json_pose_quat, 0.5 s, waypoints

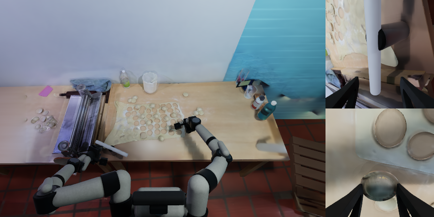R 533 -201 42, -1 1 -100, 98 19 0, 43. L 338 393 133, 61 -27 -74, -68 31 -67, 54. Camera -83 -17 1270, 55 0 -84, 0 -100 0
{"right": {"position": [0.533, -0.201, 0.042], "rotation": [0.005, -0.635, -0.773, -0.001], "gripper": 0.043}, "left": {"position": [0.338, 0.393, 0.133], "rotation": [0.197, -0.506, 0.785, -0.299], "gripper": 0.054}}

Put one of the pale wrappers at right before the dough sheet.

{"right": {"position": [0.420, -0.088, 0.053], "rotation": [0.008, -0.526, -0.850, 0.003], "gripper": 0.040}, "left": {"gripper": 0.055}}
